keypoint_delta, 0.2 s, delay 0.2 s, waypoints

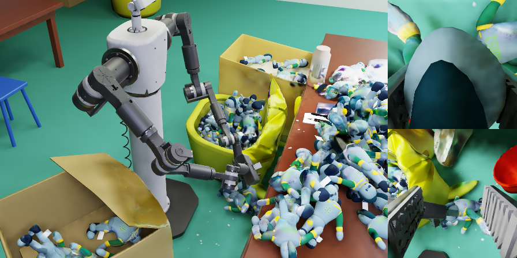R 304 1277 1506, 49 59 64, 37 53 -76, 46. L 278 1539 1685, 18 93 -32, -22 36 91, 45. Camera 1767, 0 56 83, 100 0 0

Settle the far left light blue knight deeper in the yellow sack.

R500500500501503496498499503 L499501499511484461492516543
